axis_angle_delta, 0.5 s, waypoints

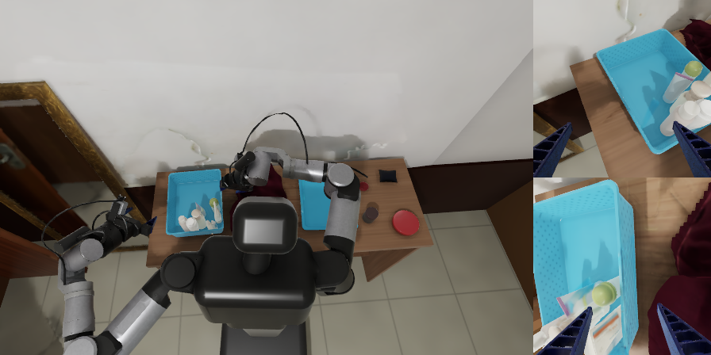R 374 127 147, 18 48 -86, 11 -88 -47, 66. L 239 428 218, 77 -28 -58, -34 -94 1, 103. Camera -195 -33 1263, 49 1 -87, 1 -100 0

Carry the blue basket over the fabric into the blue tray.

right position: 0.0 0.1 0.0; rotation: -0.40 -0.75 0.53 0.2; gripper: 6.7
left position: -0.3 -0.7 -5.3; rotation: -0.53 0.82 -0.22 28.8
